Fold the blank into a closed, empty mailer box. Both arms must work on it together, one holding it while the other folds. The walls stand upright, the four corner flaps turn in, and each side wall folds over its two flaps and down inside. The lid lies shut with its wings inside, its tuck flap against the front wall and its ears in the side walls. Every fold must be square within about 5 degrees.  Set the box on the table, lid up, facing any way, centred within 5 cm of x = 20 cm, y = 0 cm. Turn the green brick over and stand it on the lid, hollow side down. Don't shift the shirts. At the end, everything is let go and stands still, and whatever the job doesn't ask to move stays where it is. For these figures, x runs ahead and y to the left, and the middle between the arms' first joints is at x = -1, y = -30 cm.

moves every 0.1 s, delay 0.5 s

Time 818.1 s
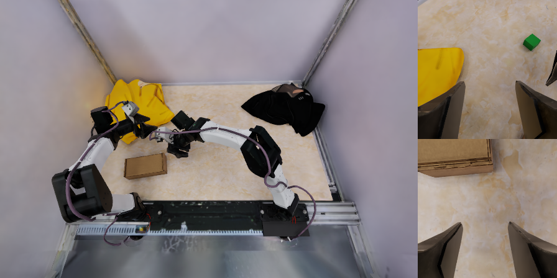C561 R459699346435576495494501600056 L434673370574527562565498424060

R540508524498505487500
R539514526498505487500
R540519525497505486500
R541520523496505485500
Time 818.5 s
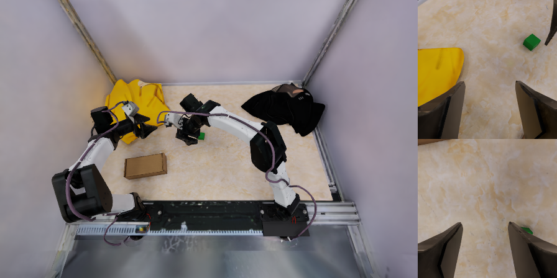C561 R470692357441581500501500600056 L434673370574527562565498424060

R532514514496503488500
R524510505496502491500
R518507496496500493500
R514505494497499495500
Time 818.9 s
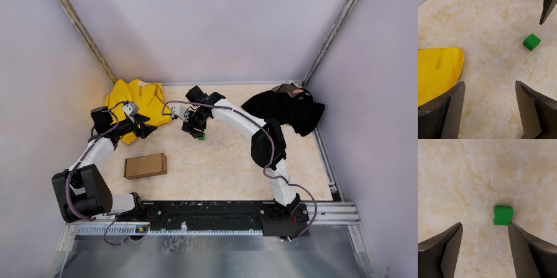C561 R478691365447585505507498600056 L434673370574527562565498424060

R512505495497499496500
R511504496497499496500
R510504496497499497500
R508503498498500498500
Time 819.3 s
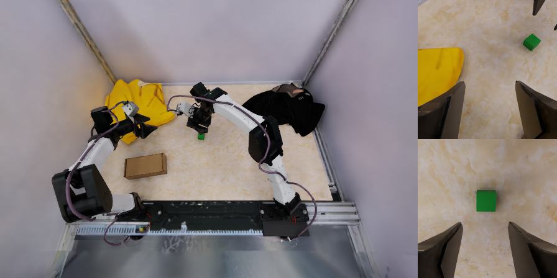C561 R485694373455589507512498599056 L434673370574527562565498424060

R505502500
R503502500
R501502499
R500502499
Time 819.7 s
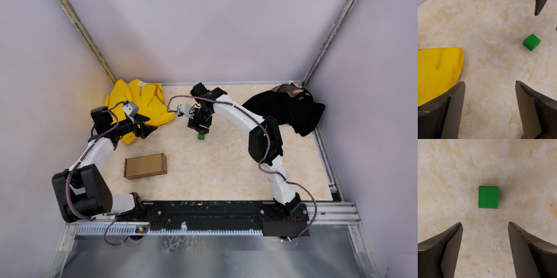C561 R487695371457590505512499599056 L434673370574527562565498424060

R500502498
R500502499
hold
hold
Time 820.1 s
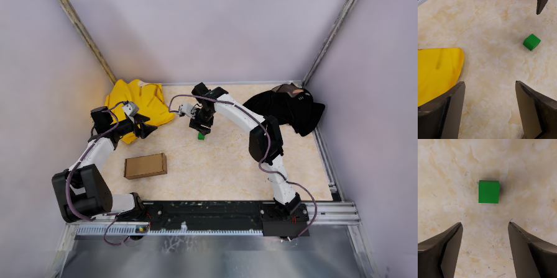C561 R488695371458591505512500599056 L434673370574527562565498424060

R498498501
R498498501
R498498501
R499498501
R499498501
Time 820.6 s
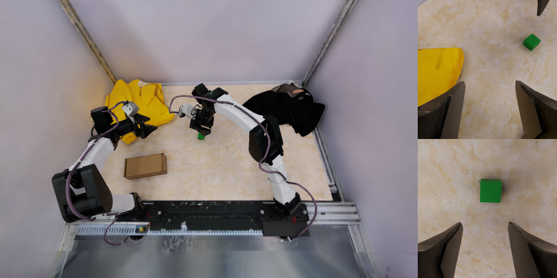C561 R489696371459591504512501599056 L434673370574527562565498424060

R499498500
R499498500
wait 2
R497510502500501500500
R494522504500502500500
R492531505500503500500
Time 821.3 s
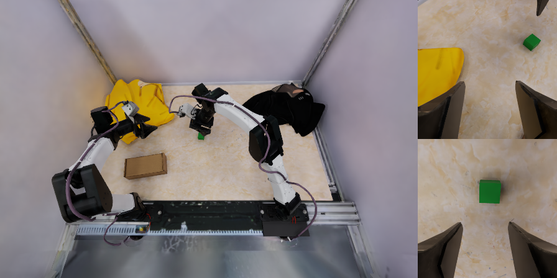C561 R489696371459591504512501599056 L434673370574527562565498424060

R491536505499504499500
R492535505499504499500
R492533505499504499500
R494529503499503499500
R493524502
R495520501
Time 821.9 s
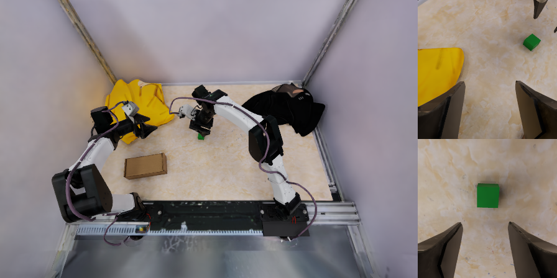C561 R488698372458591505512500599056 L434673370574527562565498424060

R495519499
R496520498
R495521498
R495523497498500497500
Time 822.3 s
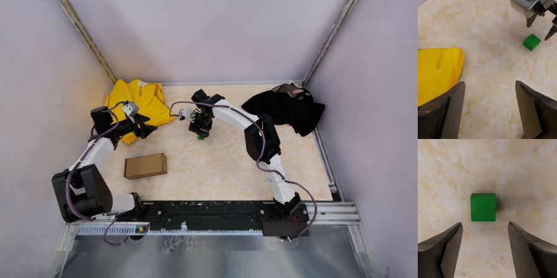C561 R486706374458590506515500599056 L434673370574527562565498424060

R495523496498500497500
R496519496
R495513496
R495511496
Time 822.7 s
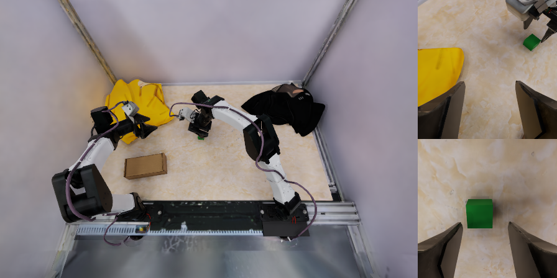C561 R485708375457590508516499599056 L434673370574527562565498424060

R496511495
R496511495499500498464
R496511495499500498464
R496510495499500498474
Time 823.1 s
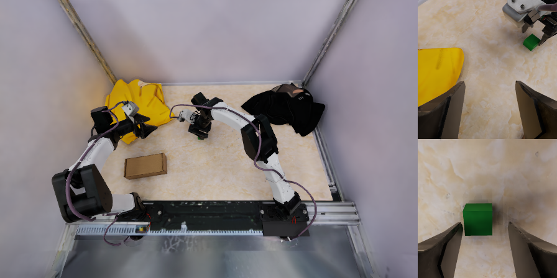C561 R485712375458590507516500599056 L434673370574527562565498424060

R498510495498500499491
R499509495498500499491
R500509496498500499491
R501509496
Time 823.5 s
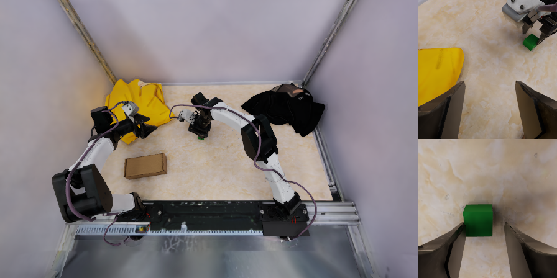C561 R485712375458590508517499599039 L434673370574527562565498424060

R501509496
R501509496
R501509496
R501509496
